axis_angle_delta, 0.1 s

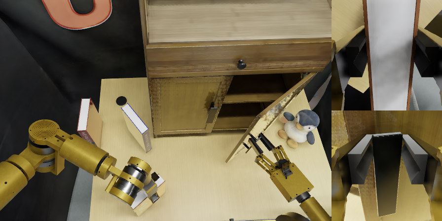R 331 -342 374, 90 37 -21, 38 -93 0, 30. L 190 61 222, 0 1 -100, -77 -64 -1, 37. Camera 6 -2 1251, 46 -2 -89, -4 -100 0

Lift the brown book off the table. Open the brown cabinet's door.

right position: -1.0 -1.2 0.0; rotation: -0.03 0.03 1.00 2.5; gripper: 0.0
left gripper: 0.0
